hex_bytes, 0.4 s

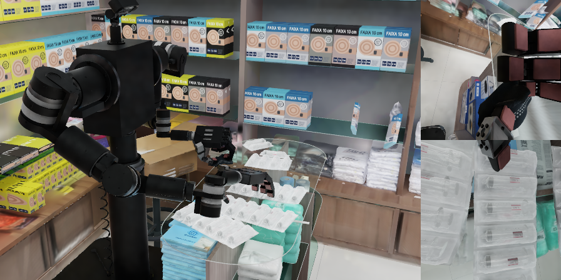R 100 836 1597, -41 53 74, 85 51 11, 117, tips -37 84 168, 77 208 224, 75 236 199, 64 257 170. L 52 850 2053, 41 69 -60, -84 3 -54, 0, tips -22 -99 154, -11 -131 146, -20 -99 81, -18 -118 57. Camera 873, 0 34 94, 100 0 0

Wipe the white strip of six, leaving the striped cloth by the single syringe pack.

7EE80B80A8008008000008008008008008008008008008008008008008B17D07D3818822817FFF800800800800800800800800800800800800
